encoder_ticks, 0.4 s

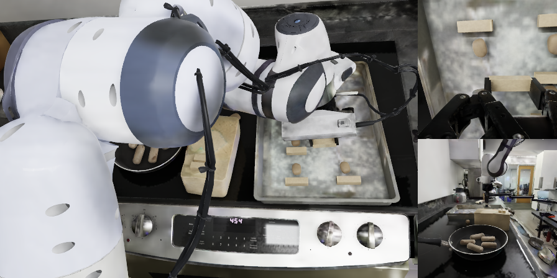R joints -2 35 -20 -116 6 154 -23, 562 -252 67, 1 -16 -99, 1 99 -16, 50. Camera -4 -208 872, 56 22 -80, 14 -98 -17
2023,2442,1826,723,2113,3798,1784,50

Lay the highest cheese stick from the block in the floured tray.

1982,2539,1830,824,2102,3803,1737,11
